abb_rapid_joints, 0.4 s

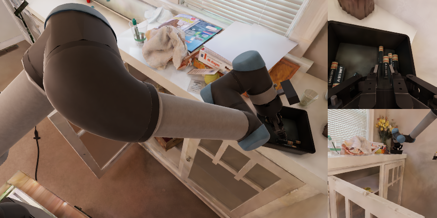R joints -223 -34 68 -154 -121 20, 638 -589 431, -4 -66 -75, -94 -23 26, 18. Camera 166 -397 993, 53 28 -80, 47 -88 0
MoveAbsJ [-223.2,-33.8,68.1,-153.9,-121.1,19.6], vmax, fine, tool0;
g_MoveTo 18.1;

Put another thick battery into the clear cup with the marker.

MoveAbsJ [-223.9,-33.0,67.7,-154.4,-121.0,19.3], vmax, fine, tool0;
